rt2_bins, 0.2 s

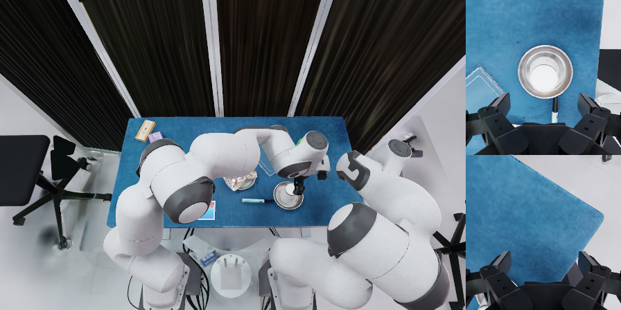R 312 -501 172, 3 1 -100, -85 -53 -3, 85. L 327 -260 171, 1 0 -100, -100 0 -1, 85. Camera -119 -9 1199, 48 0 -88, 2 -100 1

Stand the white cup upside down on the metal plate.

0 128 128 128 128 128 128 0 128 128 128 128 128 128 0
